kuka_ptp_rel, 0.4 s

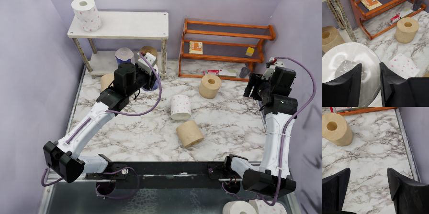R joints -16 62 78 -51 -2 -1, 287 -379 302, 78 -19 -59, -24 -97 0, 65. L joints -34 74 74 -12 4 4, 349 62 342, 77 -59 -22, -62 -78 -6, 28. Camera -159 39 958, 49 -1 -87, -1 -100 0

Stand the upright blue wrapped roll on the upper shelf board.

R: GRIP(64.4)
L: PTP_REL {A1 0.06, A2 0.00, A3 -0.07, A4 -0.01, A5 0.07, A6 0.02}
L: GRIP(0.0)
